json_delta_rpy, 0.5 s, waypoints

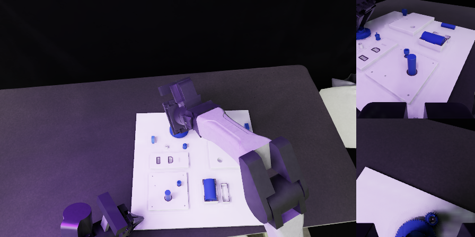R 517 -49 36, 61 22 -76, 33 -94 -1, 30. L 244 89 17, 45 -80 -39, -87 -49 0, 0. Camera 14 7 814, 57 -6 -82, -11 -99 0

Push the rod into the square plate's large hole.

{"right": {"position": {"x": 0.7, "y": 0.5, "z": -3.9}, "rotation": {"roll": -0.2, "pitch": 0.5, "yaw": 0.0}, "grip": 0.20}, "left": {"position": {"x": -3.0, "y": 1.5, "z": -4.8}, "rotation": {"roll": 0.7, "pitch": 0.9, "yaw": 0.1}}}
